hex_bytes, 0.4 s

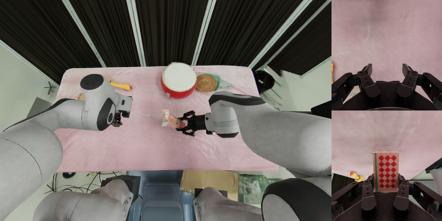R 81 742 213, -82 56 8, -9 0 -100, 44. L -224 699 243, 0 100 0, -9 0 -100, 68. Camera 857, 1 93 37, 100 -1 0

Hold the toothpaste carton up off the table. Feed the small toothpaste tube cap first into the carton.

8E27FE8A0804BAA804F35800800800800800800329
